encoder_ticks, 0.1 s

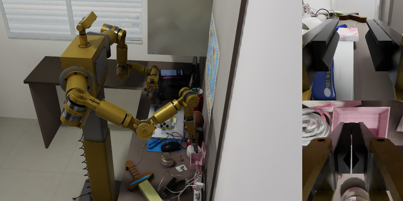R joints -27 70 64 -62 29 105 26, 609 -277 131, 22 1 -98, -1 -100 -1, 1. L joints -79 -75 67 -72 78 -101 -68, 296 256 123, 0 -100 -3, -100 0 -1, 29. Camera 485 -1560 1322, -8 82 -56, 100 10 0
1742,2842,2774,1347,2381,3244,2340,1,1150,1200,2807,1225,2934,901,1278,29

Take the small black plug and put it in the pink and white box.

1725,2843,2771,1360,2378,3215,2337,0,1150,1200,2807,1225,2934,901,1278,30
